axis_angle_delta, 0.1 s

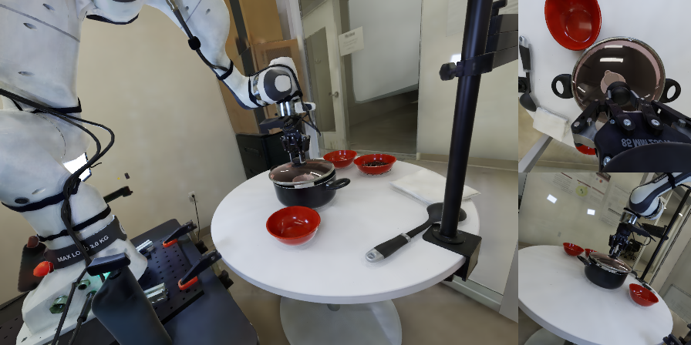R 628 -27 171, -2 0 -100, 3 100 -1, 45. Camera 128 -522 399, 51 80 -33, 77 -59 -23

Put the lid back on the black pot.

position: 0.9 -0.2 0.4; rotation: 0.12 -0.58 0.81 2.2; gripper: 0.5
